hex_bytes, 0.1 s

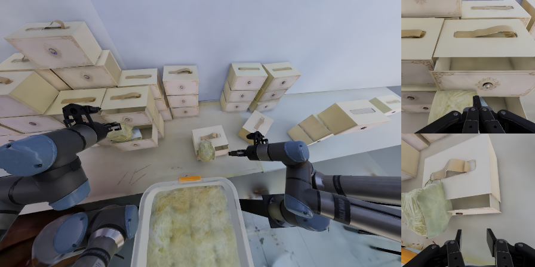R 213 617 221, -49 83 25, 87 46 19, 42. L -380 446 293, -11 68 72, 99 -1 16, 0. Camera 785, 4 87 49, 100 -4 0

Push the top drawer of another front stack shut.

80080080080080080084C81083383C800800800FFF
